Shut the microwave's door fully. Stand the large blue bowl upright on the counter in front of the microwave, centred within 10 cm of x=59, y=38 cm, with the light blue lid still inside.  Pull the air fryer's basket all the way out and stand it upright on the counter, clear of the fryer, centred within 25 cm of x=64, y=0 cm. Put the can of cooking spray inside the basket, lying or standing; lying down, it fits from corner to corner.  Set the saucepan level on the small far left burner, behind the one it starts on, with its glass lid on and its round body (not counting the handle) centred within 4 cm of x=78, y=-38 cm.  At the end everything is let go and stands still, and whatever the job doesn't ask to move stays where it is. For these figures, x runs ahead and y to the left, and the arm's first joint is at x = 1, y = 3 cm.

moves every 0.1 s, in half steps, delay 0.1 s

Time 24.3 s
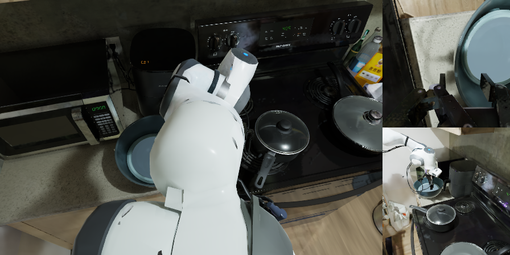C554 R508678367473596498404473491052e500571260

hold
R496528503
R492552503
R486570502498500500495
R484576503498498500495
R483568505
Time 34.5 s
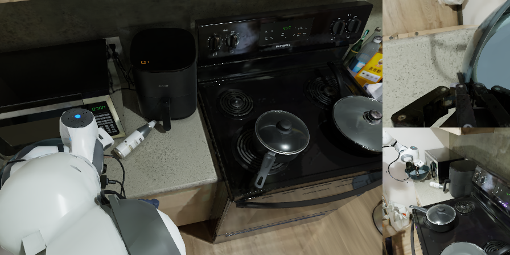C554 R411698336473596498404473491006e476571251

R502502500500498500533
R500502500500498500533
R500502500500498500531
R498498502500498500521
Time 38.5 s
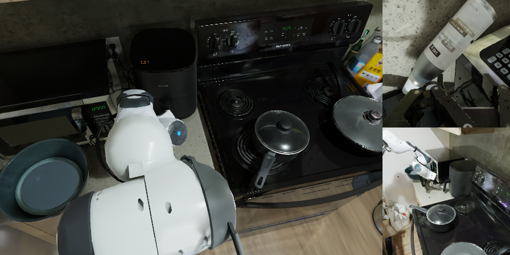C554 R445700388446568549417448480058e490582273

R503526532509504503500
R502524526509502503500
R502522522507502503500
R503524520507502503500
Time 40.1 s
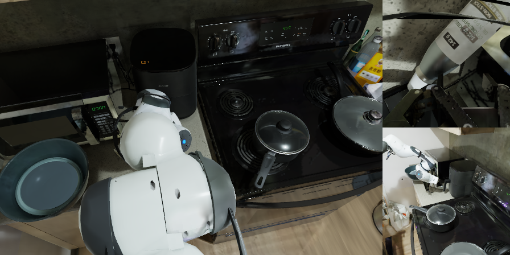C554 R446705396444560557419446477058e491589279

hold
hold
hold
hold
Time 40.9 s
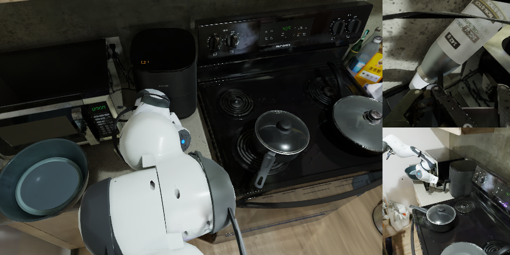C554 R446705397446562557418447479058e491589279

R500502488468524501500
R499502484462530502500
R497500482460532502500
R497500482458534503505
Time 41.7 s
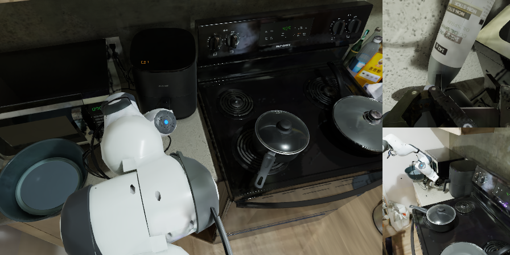C554 R446706396460578547419445522063e485590278

R509504456452536502500
R507514458456532501500
R506524463458530501500
R501534471468520501500
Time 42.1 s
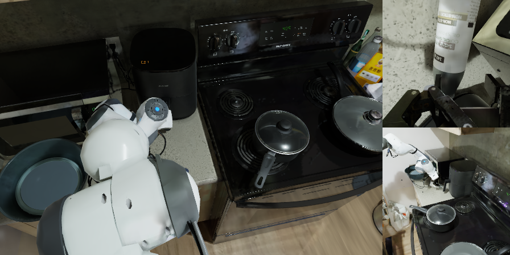C554 R446707394466586538426450546063e478590276

R501540484478512500500
R499544492486506498500
R499538496488504498500
R498534498489502498500
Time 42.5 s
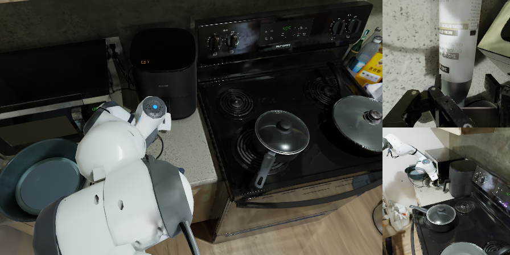C554 R446711392467588533430453554063e476591276

R496528499491502497500
R494526499491500497500
R494526499491500497500
R494526499492502499500
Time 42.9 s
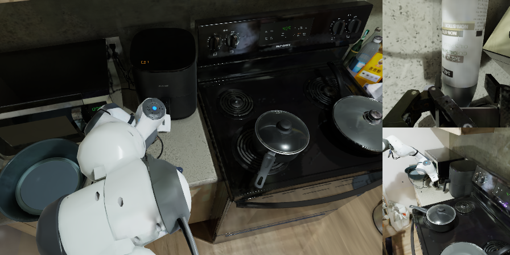C554 R445715393467589533430454554063e475593278

R496524499492502499500
R497518496492502499500
R497514494494502499500
R497510494494502499500
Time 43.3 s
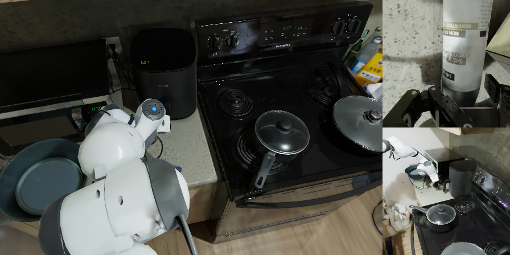C554 R445717394468589532430454554063e475595279

R499508494494502499500
R499508494494502499500
R499508492494500499500
R499506494494500499460
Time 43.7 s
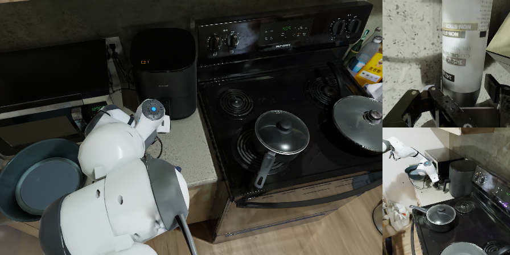C554 R444717394468589532430455555063e475595279

R501504496496500499460
R504500499498500498460
R502500500500498498460
R502500500500498500460
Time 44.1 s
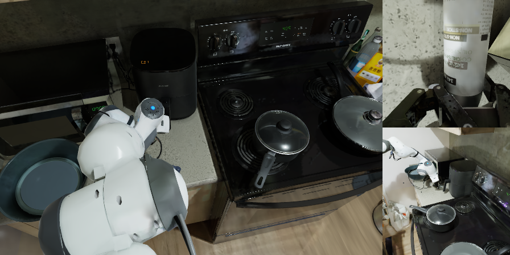C554 R444718393468590530430456556053e474596279

R502500500500500500460
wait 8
R506492485500492500490
R512484472500484500490
R514480461500472498490
R514474451500462498490
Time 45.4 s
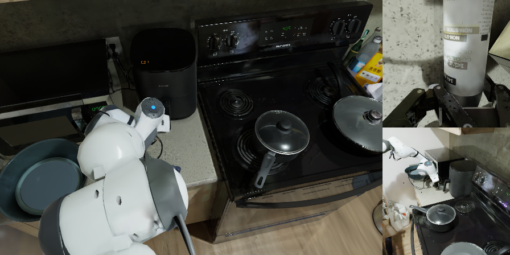C554 R445718393468590529428457554053e475595279

R510474450497454496490
R500474453497450494490
R494474461499448494490
R488476465499448494490
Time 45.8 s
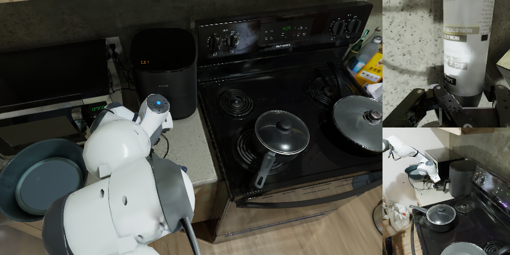C554 R446717388466592520417460538053e477594278

R485478470501448496490
R484480476501448496490
R483480483501448496490
R481480485499446496490
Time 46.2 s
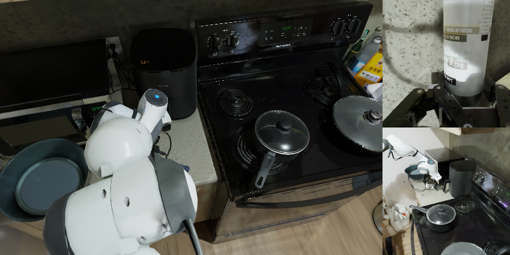C554 R445717383467594510408465517053e478593278

R482480489500448498490
R482484491500448498490
R483492495502454498490
R484500499502460498490
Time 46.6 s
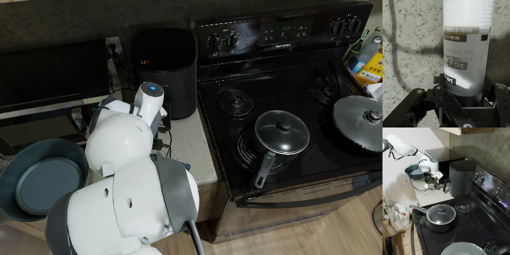C554 R443715380469595500405469494053e478593279

R486508502502472500490
R487512506502482502490
R489514508503488504490
R491508508503492504490
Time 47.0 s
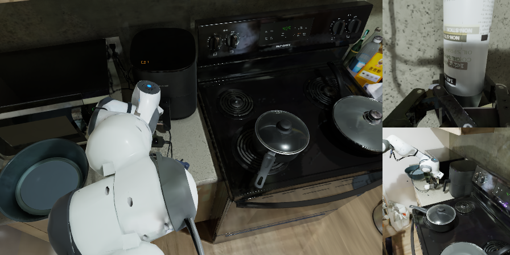C554 R443717379471596497406471483053e478595280

R491500508503494506490
R493500507501494504490
R493500505501494504490
R493500505501494504490
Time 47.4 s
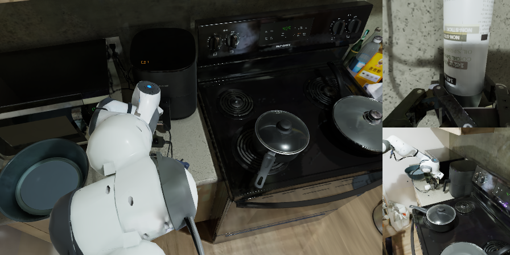C554 R442718380471596497406471482053e478595280

R493500505503494504490
R493500505
R494500503
R496500503
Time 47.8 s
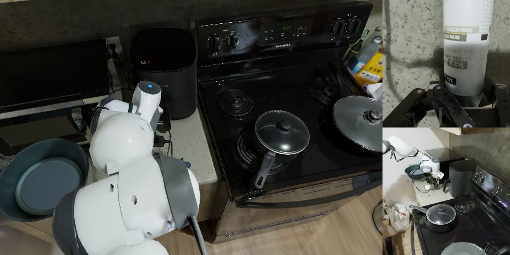C554 R442718380470595496407470480053e479596281

hold
hold
hold
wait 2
R500500502500502500514
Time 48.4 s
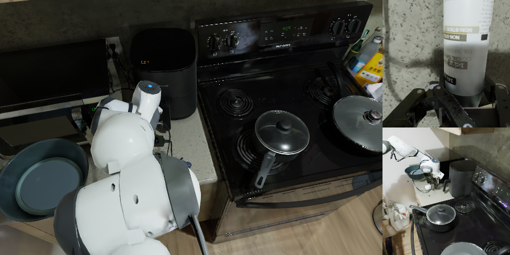C554 R441718380469595496407469479053e479596281

R500500502500502500513
R500500502500502500513
R500500502500502500507
hold
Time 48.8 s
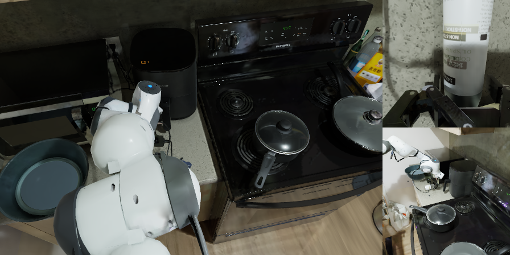C554 R441718380469595496407469479066e479596281

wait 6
R506476501
R515452504
R536418498501500494500
R559388488502498486500
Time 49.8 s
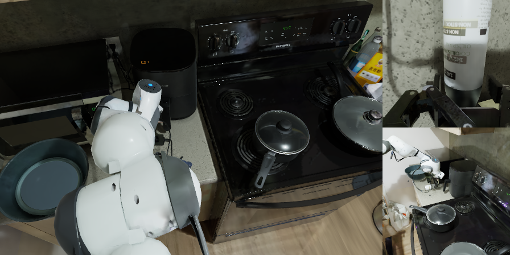C554 R442716382469595498407470480066e479595280

R576390471502496475500
R586404454503496467500
R574434441503496467500
R572450432502496463500
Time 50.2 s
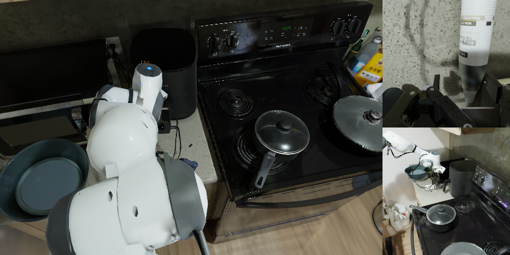C554 R453702385480598502404481478066e481588276

R576456431504496461500
R569462438503498467500
R573458439507498466500
R582456442508498464500
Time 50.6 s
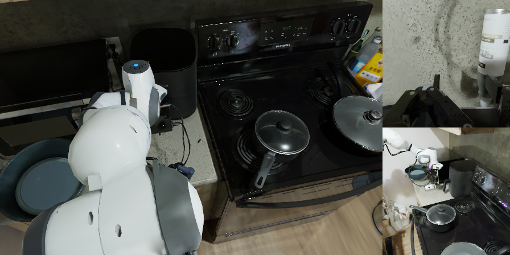C554 R462696380499600504403500476066e479582269

R572460446507498468500
R574462441507498466500
R579464440508496464500
R566472447507498470500
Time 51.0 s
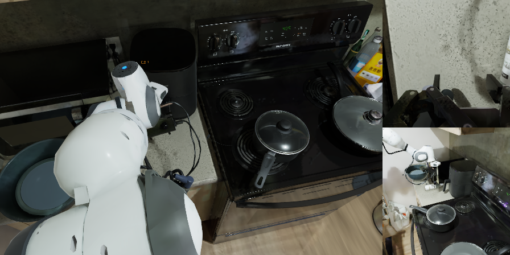C554 R474691376518598508405519475066e479577263

R570474444509498470500
R578476443511498466500
R562480447508498472500
R566484445509498470500
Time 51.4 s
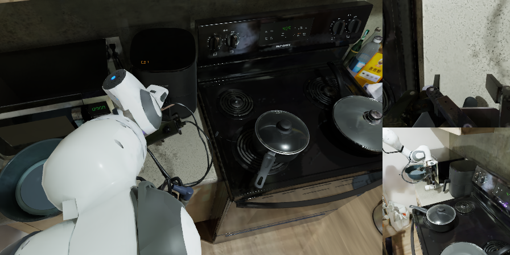C554 R485688373536592514411539476066e478574258

R574484443511498466500
R559488450508498474500
R562490447508498472500
R572488446511496468500
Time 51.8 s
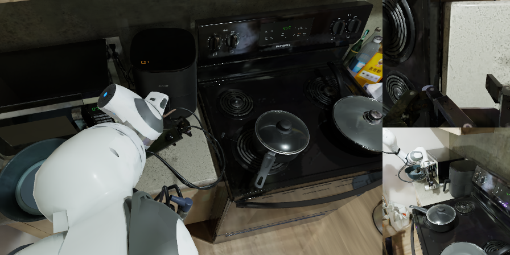C554 R495686369552583519420555478066e478572254

R586486443512496462500
R591488437512498460500
R564492445508500472500
R566492445508500472500
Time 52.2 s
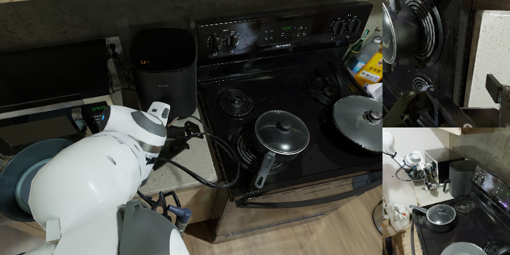C554 R507684365568569526433572481066e477571252

R574488445507500468500
R567490449505500471500
R574494447505498471500
R581496448505498469500
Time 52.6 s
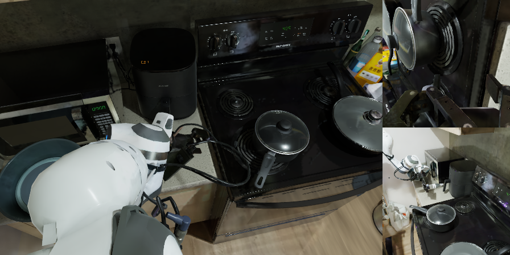C554 R516683361577556530445582485066e476571251

R585496448505498469500
R589502447505496469490
R591504449503494469490
R595506446503494469492
